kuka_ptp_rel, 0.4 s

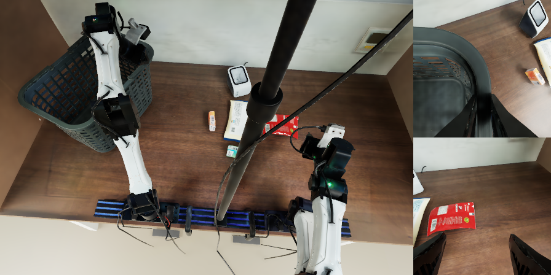R joints -14 26 23 -22 -2 1, 246 -306 198, 88 -20 -42, -22 -97 -1, 65. L joints 17 124 143 -86 27 34, 468 313 288, 46 -33 -83, -41 -90 13, 17. Camera -191 47 913, 50 3 -87, 7 -100 1

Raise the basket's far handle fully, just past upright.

L: PTP_REL {A1 1.00, A2 -5.60, A3 -9.95, A4 8.69, A5 3.44, A6 -0.40}
L: GRIP(2.2)
